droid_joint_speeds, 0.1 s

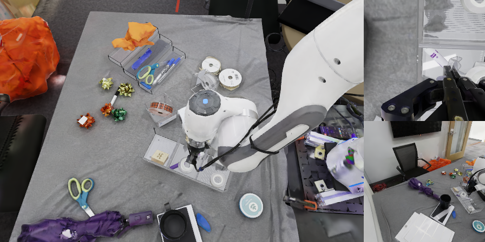R joints -3 22 2 -133 -3 156 18, 524 -10 72, 1 0 -100, 32 95 0, 3. Camera 555 261 852, 3 -45 -89, -100 -6 0

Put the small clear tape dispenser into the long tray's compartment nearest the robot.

[0.00, -0.01, 0.00, -0.01, 0.00, 0.01, 0.00, 1.00]
